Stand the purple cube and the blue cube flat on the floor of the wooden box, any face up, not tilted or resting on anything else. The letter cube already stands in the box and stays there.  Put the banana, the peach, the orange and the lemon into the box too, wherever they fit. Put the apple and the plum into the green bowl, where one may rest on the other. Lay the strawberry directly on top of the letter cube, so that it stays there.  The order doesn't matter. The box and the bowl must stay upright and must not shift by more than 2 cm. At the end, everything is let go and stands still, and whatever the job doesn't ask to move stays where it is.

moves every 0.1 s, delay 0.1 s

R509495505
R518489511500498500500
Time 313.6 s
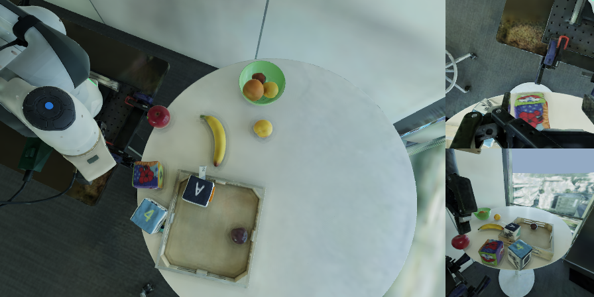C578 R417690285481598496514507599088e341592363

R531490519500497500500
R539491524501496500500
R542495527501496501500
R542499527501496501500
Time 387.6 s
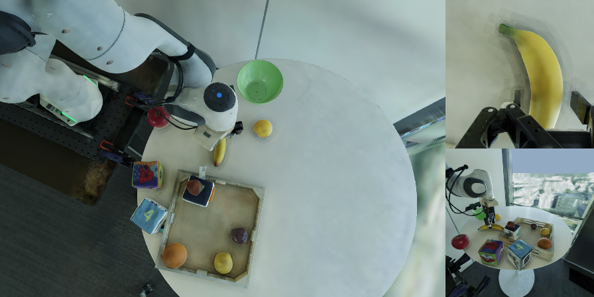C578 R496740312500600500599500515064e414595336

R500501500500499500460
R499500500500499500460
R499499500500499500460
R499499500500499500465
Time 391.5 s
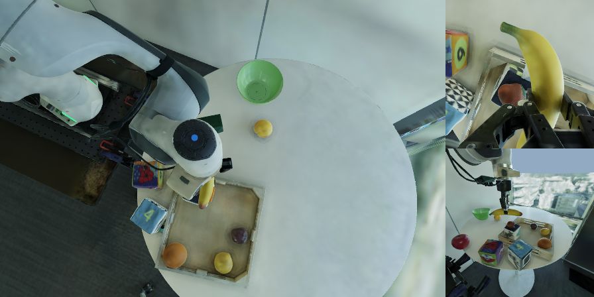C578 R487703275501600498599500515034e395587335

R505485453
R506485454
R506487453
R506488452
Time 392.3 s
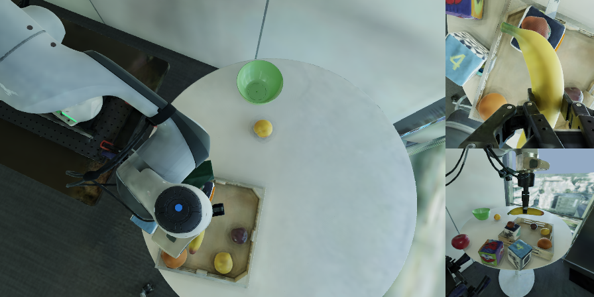C578 R482698248501600498599500514034e400590327

R509525462
R510536471502500501490
R513542477
R514544482
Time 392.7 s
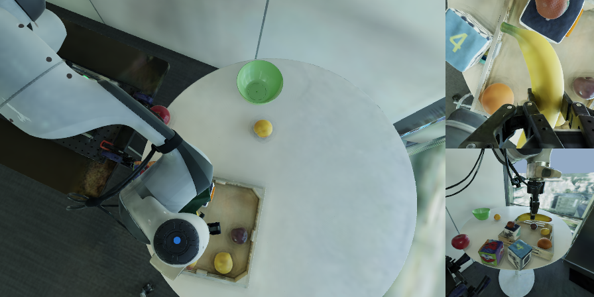C578 R480706238499600500599501514034e406595321

R515546487
R515546490
R515544492
R514531494
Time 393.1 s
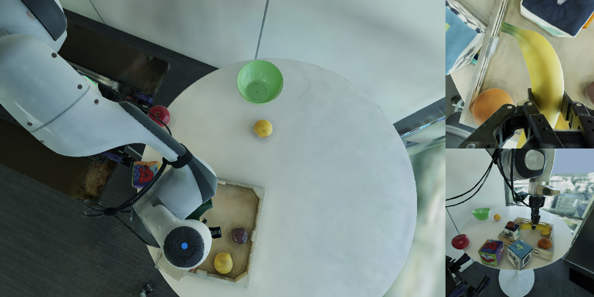C578 R480720235498600500599502514034e412599316

R514527496
R514523497
R514521497
R514519498
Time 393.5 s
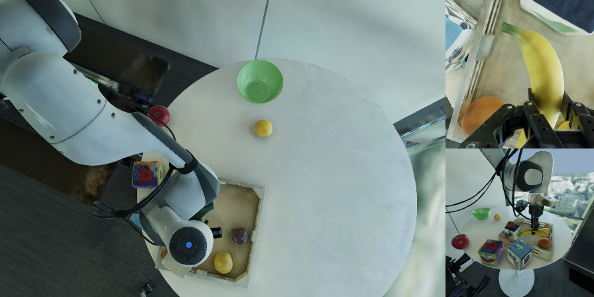C578 R480730235497600500599503514034e416603314

R513517498
R513514498
R513512498
R513511498
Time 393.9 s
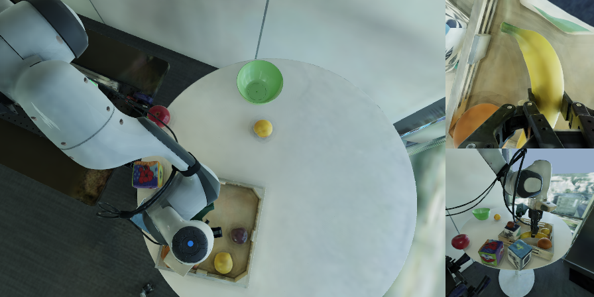C578 R480735234497600499599503514034e418605312

R513508499
R513508499
R513509499
R513507499
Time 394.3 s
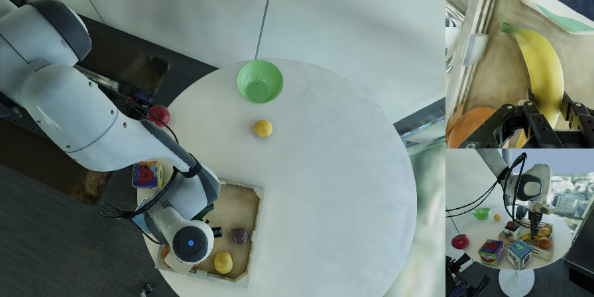C578 R480737234497600499599503514034e418607311

R513505499
R513503499
R513501499
R512501498
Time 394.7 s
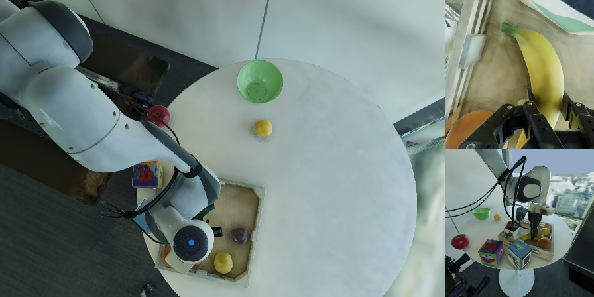C578 R481739235498600500599502514034e419607311

R509501497501500499514
R505501497500500499513
R502501498500501500513
R499501500500500500507
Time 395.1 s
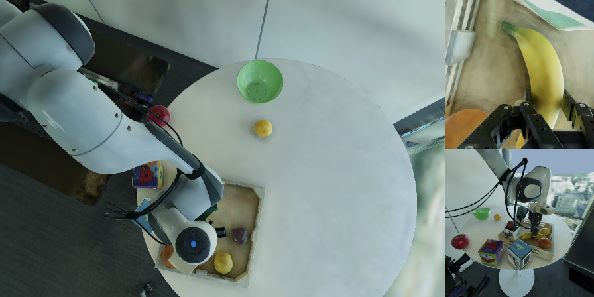C578 R483739234500600500599500514043e419608310

hold
hold
hold
hold
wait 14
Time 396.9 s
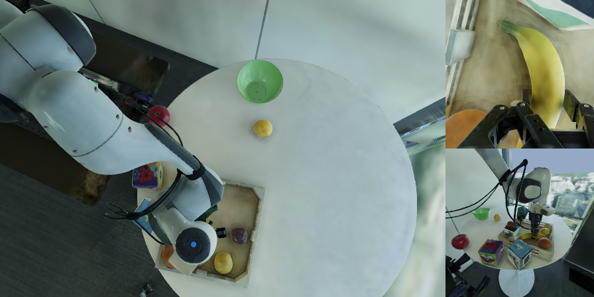C578 R483739234500600500599500514047e420608310

hold
hold
hold
hold
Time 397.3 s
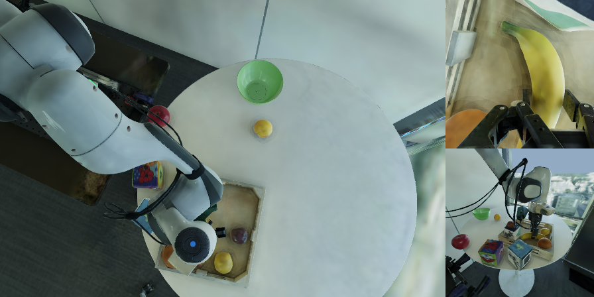C578 R483739234500600500599500514047e419608310

hold
R501486500
R502471499
R509462500501492500508
R514458501501485501508
R523464500501479502513
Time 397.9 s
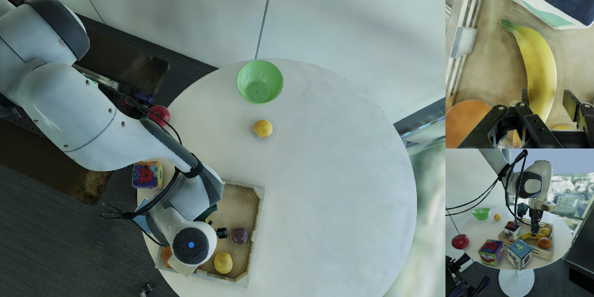C578 R485732234502600499598498518052e418606312

R529472498500475503507
R533482496500473503512
R535490494500473504506
R536497491500474504505
